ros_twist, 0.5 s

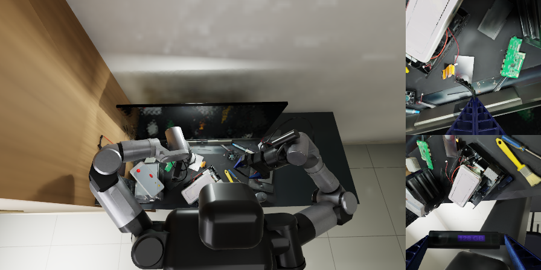R 251 -151 318, -7 56 -82, -42 -77 -49, 93. L 336 123 223, -2 -1 -100, 30 95 -1, 3. Camera 67 40 1253, 37 -1 -93, -3 -100 0

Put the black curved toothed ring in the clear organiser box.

right_twist: {linear: {x: 0.000, y: 0.000, z: 0.000}, angular: {x: 0.00, y: 0.00, z: 0.00}}
right_gripper: {position: 0.052}
left_twist: {linear: {x: -0.079, y: 0.112, z: -0.026}, angular: {x: 0.15, y: 0.14, z: 0.38}}
left_gripper: {position: 0.000}
